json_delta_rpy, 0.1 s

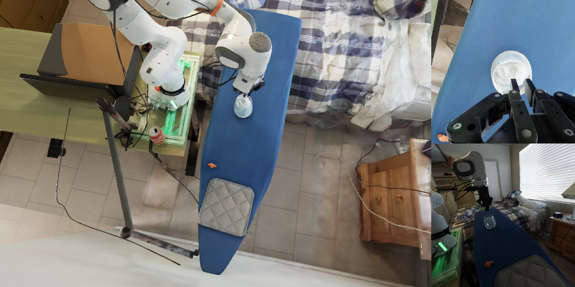R 345 -45 143, 0 1 -100, 93 37 1, 15. Camera 292 -563 1140, -4 27 -96, 99 15 0

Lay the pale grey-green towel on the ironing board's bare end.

{"arm": {"position": {"x": 0.0, "y": 0.6, "z": -12.5}}}
